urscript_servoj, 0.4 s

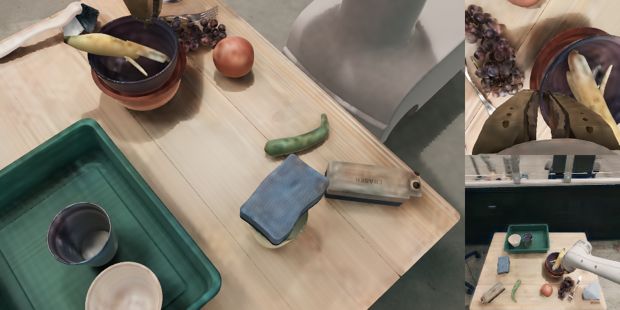R joints -36 50 68 95 -51 59 -77, 496 -163 99, 18 12 -98, 81 54 21, 8. Camera 731 315 597, -30 -34 -89, -74 67 0
servoj([-0.6256, 0.8645, 1.1891, 1.6552, -0.8903, 1.0304, -1.3433])
rq_move(242)

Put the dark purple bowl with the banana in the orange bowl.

servoj([-0.6203, 0.8803, 1.1807, 1.6612, -0.9090, 1.0209, -1.3349])
rq_move(255)
